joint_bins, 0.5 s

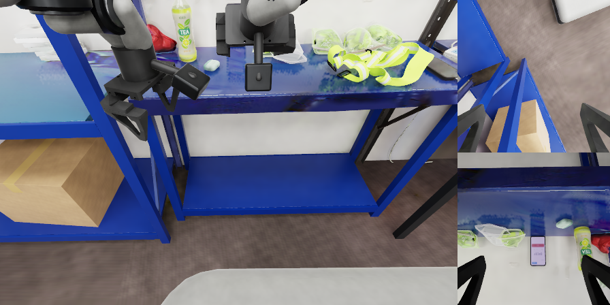R joints -81 39 -56 -116 -45 -21 -78, 533 19 179, 69 0 -73, 0 100 0, 89. L joints -106 69 -90 -114 14 12 -78, 404 201 108, 1 -1 -100, -93 36 -1, 89. Torso joints 400. Base. Camera 66 62 356, 71 2 -71, 0 -100 -3

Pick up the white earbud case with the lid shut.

127 124 128 131 126 128 128 253 129 128 128 128 127 124 127 252 128 128 128 128
